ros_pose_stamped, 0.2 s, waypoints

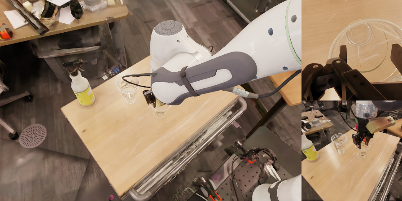R 509 91 99, -1 0 -100, 26 96 0, 57. Camera 209 385 768, 42 -34 -84, -62 -78 0
pose: {position: {x: 0.5086, y: 0.0914, z: 0.0986}, orientation: {x: -0.132, y: -0.991, z: -0.002, w: 0.005}}
gripper: {position: 0.0565}

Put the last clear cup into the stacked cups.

pose: {position: {x: 0.5113, y: 0.0926, z: 0.0864}, orientation: {x: -0.136, y: -0.991, z: -0.002, w: 0.005}}
gripper: {position: 0.0563}
